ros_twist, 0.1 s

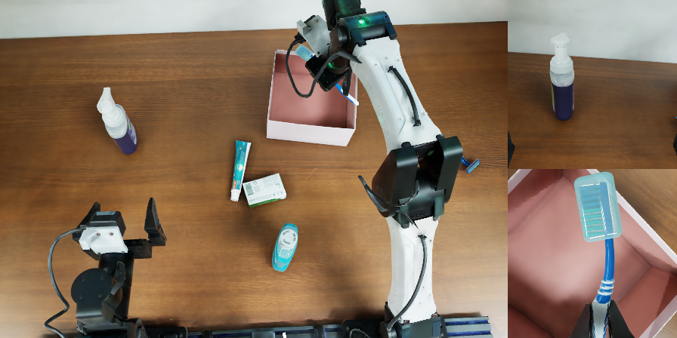R 535 -151 145, 36 6 -93, 58 -80 17, 9. L 242 246 175, 99 -1 -14, 0 -100 9, 98. Camera 20 25 910, 36 -2 -93, -4 -100 0

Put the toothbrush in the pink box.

right_twist: {linear: {x: 0.025, y: 0.021, z: -0.053}, angular: {x: 0.07, y: -0.16, z: -0.08}}
right_gripper: {position: 0.000}
left_twist: {linear: {x: 0.000, y: 0.000, z: 0.000}, angular: {x: 0.00, y: 0.00, z: 0.00}}
left_gripper: {position: 0.098}
